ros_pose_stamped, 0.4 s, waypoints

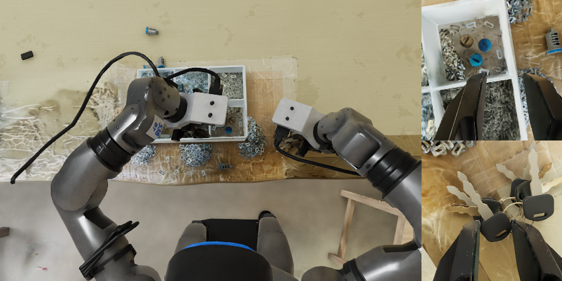R 279 -145 44, 12 25 -96, 90 -44 0, 22. L 294 37 83, -9 -47 -88, -99 16 2, 27. Camera 138 -1 690, 21 5 -98, 0 -100 -5
right_pose: {position: {x: 0.2792, y: -0.1445, z: 0.0435}, orientation: {x: -0.840, y: -0.524, z: -0.120, w: 0.075}}
right_gripper: {position: 0.0215}
left_pose: {position: {x: 0.2945, y: 0.0374, z: 0.0827}, orientation: {x: 0.629, y: -0.736, z: 0.156, w: 0.194}}
left_gripper: {position: 0.0269}

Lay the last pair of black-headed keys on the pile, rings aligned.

right_pose: {position: {x: 0.2772, y: -0.1417, z: 0.0331}, orientation: {x: -0.842, y: -0.520, z: -0.118, w: 0.077}}
right_gripper: {position: 0.0000}
left_pose: {position: {x: 0.2944, y: 0.0373, z: 0.0826}, orientation: {x: 0.629, y: -0.736, z: 0.156, w: 0.194}}
left_gripper: {position: 0.0262}
